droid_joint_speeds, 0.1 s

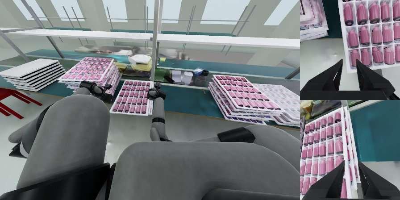R joints 25 -44 -21 -104 -19 58 18, 589 35 167, 67 8 -73, -19 -94 -28, 35. L joints -13 55 -4 -100 43 66 -18, 538 383 164, 40 -14 -90, -21 -98 6, 36. Torso joints 688. Base. Camera 64 59 672, 70 0 -72, 1 -100 0

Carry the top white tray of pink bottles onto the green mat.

[0.00, 0.00, 0.00, 0.00, 0.00, 0.00, 0.00, 0.61, 0.00, 0.00, 0.00, 0.00, 0.00, 0.00, 0.00, 0.60, 0.000, 0.047, -0.025, 0.04]
